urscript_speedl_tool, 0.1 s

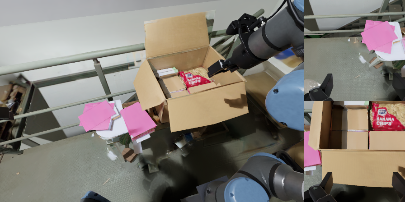R 251 350 397, -13 89 43, 95 -1 30, 87. L -435 339 190, -14 88 46, 96 0 28, 88. Camera 842, 0 80 60, 100 0 0

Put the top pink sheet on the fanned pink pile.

speedl(in_tool([0.000, 0.000, 0.000, 0.00, 0.00, 0.00]), a=5) # right
rq_move(0) # right
speedl(in_tool([0.021, -0.101, 0.108, 0.07, 0.00, -0.14]), a=5) # left
rq_move(0) # left
